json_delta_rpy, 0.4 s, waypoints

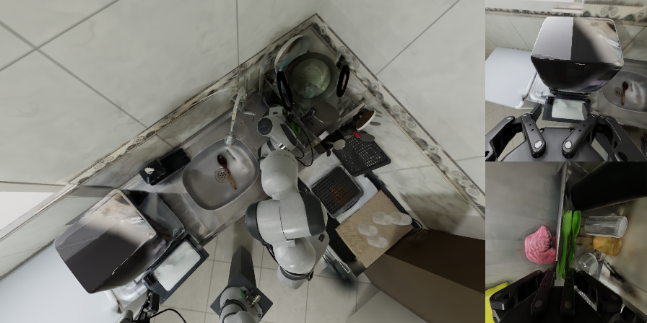R 390 -676 230, -13 -53 -83, -3 -84 54, 20. L 352 269 543, 51 3 -86, 1 -100 -3, 90. Camera 325 -225 1315, 11 -12 -99, -75 -66 0

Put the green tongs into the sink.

{"right": {"position": {"x": 13.8, "y": -18.1, "z": -4.3}, "rotation": {"roll": -1.9, "pitch": 0.4, "yaw": 1.4}, "grip": 0.21}}
